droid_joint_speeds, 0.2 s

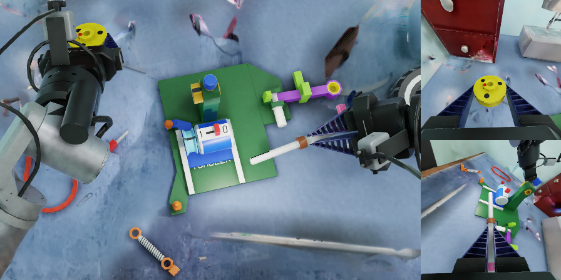R joints 105 -140 -83 -84 -168 54 122, 371 -193 85, -1 82 -57, 84 32 44, 12. L joints -27 26 -21 -104 -3 62 45, 559 187 66, 85 2 -52, 6 -100 7, 68. Camera 155 -2 858, 27 -3 -96, -1 -100 3

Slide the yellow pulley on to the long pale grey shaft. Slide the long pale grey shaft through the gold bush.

[0.26, -0.06, -0.46, 0.04, -0.44, -0.52, -0.65, 1.00, -0.85, 0.16, -0.18, 0.28, 1.28, 0.46, 0.84, 0.74]
